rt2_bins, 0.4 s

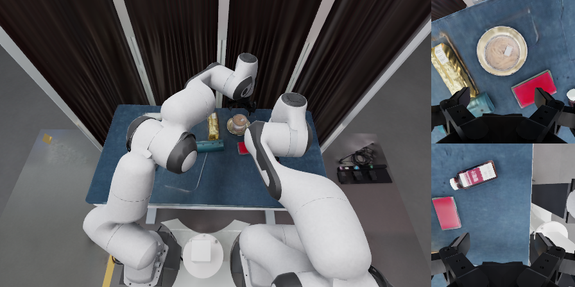R 326 -243 295, -3 1 -100, -100 1 3, 85. L 617 -143 195, -1 0 -100, -33 -94 1, 85. Camera -98 -41 1116, 50 1 -87, 4 -100 1

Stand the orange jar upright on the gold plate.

1 128 128 128 128 128 128 0 128 128 128 128 128 128 0
